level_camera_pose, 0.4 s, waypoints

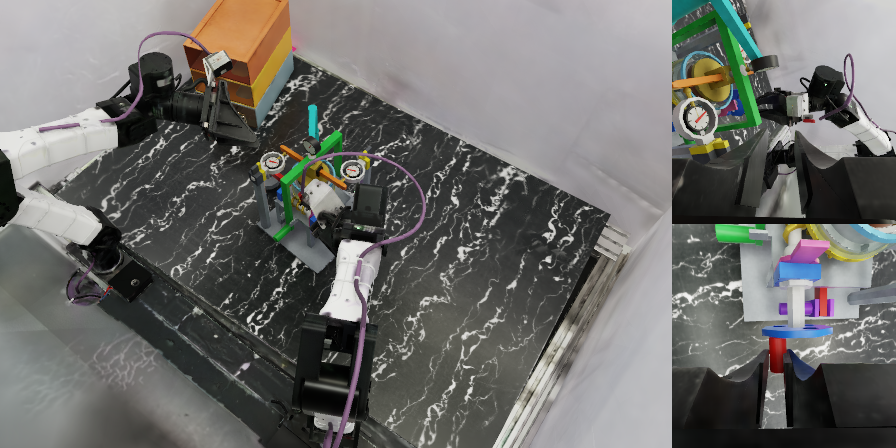R 11 975 560, -39 73 56, 68 -18 71, 15. L -150 807 690, 99 11 -7, 7 -92 -39, 26. Camera 1105, 1 85 53, 100 -1 0
R503744390461573556568482571015 L463702422599511493507408461026

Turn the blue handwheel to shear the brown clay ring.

R505743393462570561569478569008 L463702422599511493507408462026
